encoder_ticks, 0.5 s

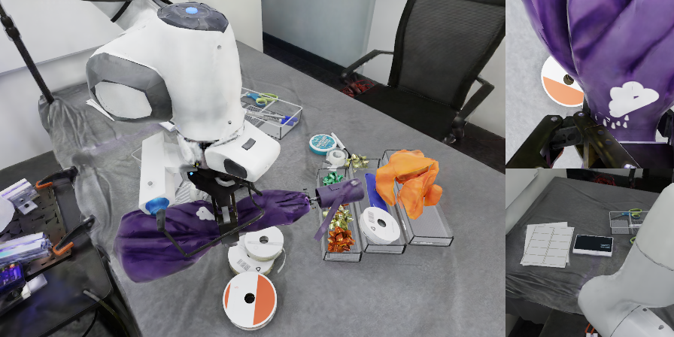R joints -31 20 -15 -121 7 140 -27, 403 -413 167, -1 -1 -100, 40 91 -1, 61. Camera 266 -727 611, 39 62 -68, 82 -58 -6
1698,2271,1879,671,2123,3645,1738,61

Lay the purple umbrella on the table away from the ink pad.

1628,2365,1880,830,2158,3580,1663,21
